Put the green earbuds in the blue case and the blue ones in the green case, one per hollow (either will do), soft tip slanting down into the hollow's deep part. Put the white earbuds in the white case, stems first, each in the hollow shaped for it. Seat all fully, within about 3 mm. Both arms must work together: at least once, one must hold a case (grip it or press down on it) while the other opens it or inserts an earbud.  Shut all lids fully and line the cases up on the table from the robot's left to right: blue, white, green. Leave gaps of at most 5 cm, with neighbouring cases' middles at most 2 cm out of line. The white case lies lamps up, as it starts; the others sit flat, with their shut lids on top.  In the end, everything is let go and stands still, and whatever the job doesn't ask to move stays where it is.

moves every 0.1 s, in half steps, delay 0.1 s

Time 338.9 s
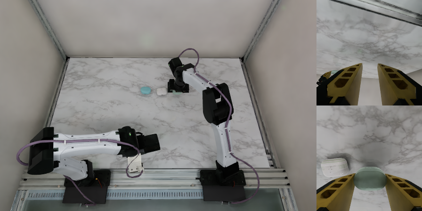C560 R526735407499597525600501501060 L472716319493594533402500480031

R518538509499506498500
R518538509499506498517
R519536508497506497517
R517534505497504497511
R512526501
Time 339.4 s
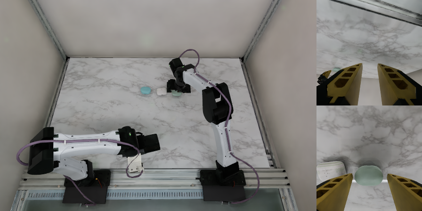C560 R527736408499597526600501499075 L472716319493594533402500480031

R506512500
R500500500
R499478498
R500458494
R498440491
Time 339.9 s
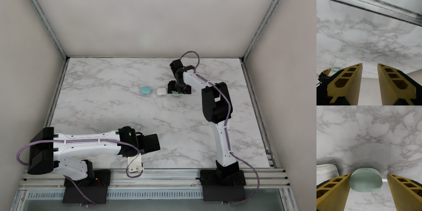C560 R529740409500597524600500498076 L472716319493594533402500480031

R499420489
R498422493
R498430493
R498436493
R497438495
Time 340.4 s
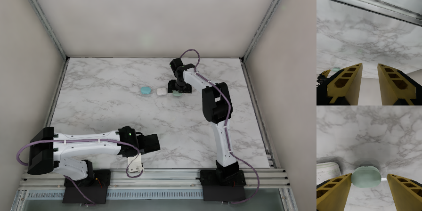C560 R529738408501597523600499498076 L472716319493594533402500480031

R497438497
R494438498506500502500
R496442501508500502500
R498458501
R499484498
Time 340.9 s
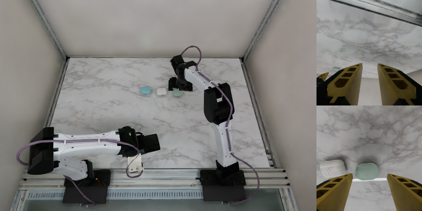C560 R529731408501597525600500497076 L472716319493594533402500480031

R499506496
R499514496
R497514497
R497512497
R497512497
R499512498
R496512499
R499512498
R499512498
R499512498
R490504485504496499519 L500500500500500500540
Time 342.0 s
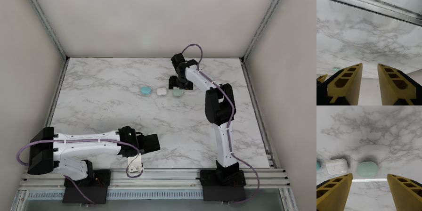C560 R529728408500597526600500497076 L472716319493594533402500480031

R483496474513492500519 L500500500500500500540
R468478459526488503510 L500500500500500500540
R453434468545484509500 L500498500500500500524
R443402481562482516500 L500500500500500500514
R438394490570482518500
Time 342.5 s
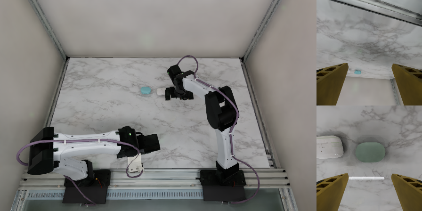C560 R526733395502596527600497505094 L472716319493594533402500480092

R440406493566482517500
R445420495561484513500
R458430509550488513500
R466432511547490511500
R471432514542492512500
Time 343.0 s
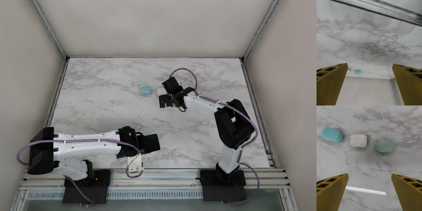C560 R518725386493586550599499515094 L472716319493594533402500480093

R472434509538492511500
R474438511535492510500
R477442514531492509500
R482446513529494508500
R483448510527494508500
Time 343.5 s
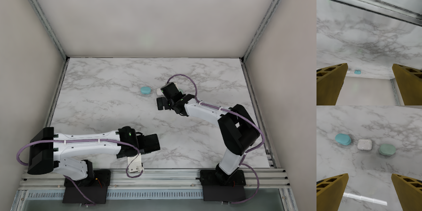C560 R514721384489579561598499519094 L472716319493594533402500480093

R481446507527494508500
R484448512524494509500
R484448512524494509500
R485448510524494509500
R485450510522494509500
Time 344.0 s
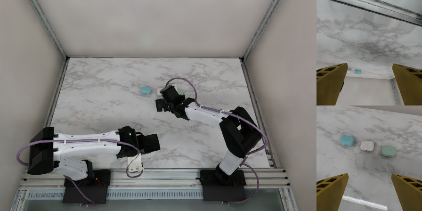C560 R513720382487575565598498521094 L472716319493594533402500480093

R486452513521496508500
R491454518519498508500
R493456517517498507500
R491458516517496507500
R491458516516496509500
